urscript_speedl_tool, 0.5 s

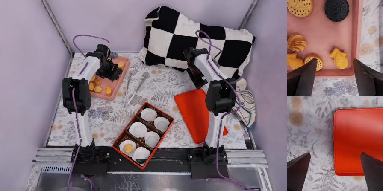R 295 848 589, 48 87 13, 29 -1 -96, 89. L -235 868 636, 11 93 35, 93 3 -37, 61. Camera 971, -2 86 50, 100 2 0

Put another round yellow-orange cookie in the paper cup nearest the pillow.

speedl(in_tool([0.000, 0.000, 0.000, 0.00, 0.00, 0.00]), a=5) # right
rq_move(0) # right
speedl(in_tool([0.065, -0.073, 0.056, 0.00, 0.02, -0.01]), a=5) # left
rq_move(79) # left
